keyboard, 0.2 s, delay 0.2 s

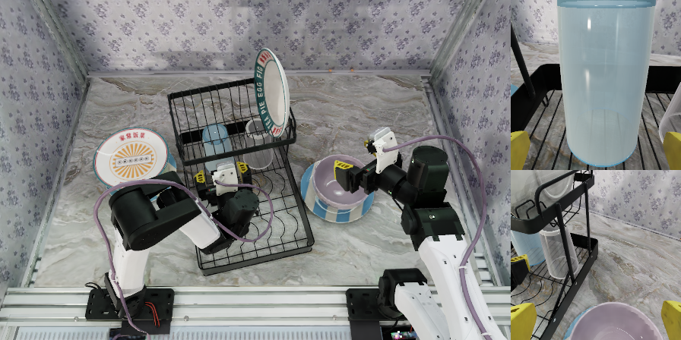R 210 705 456, -54 32 78, 82 1 57, 82. L -98 859 509, -26 13 96, 97 0 26, 86. Camera 947, -1 86 51, 100 1 0

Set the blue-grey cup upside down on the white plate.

L> a4 f3 w17
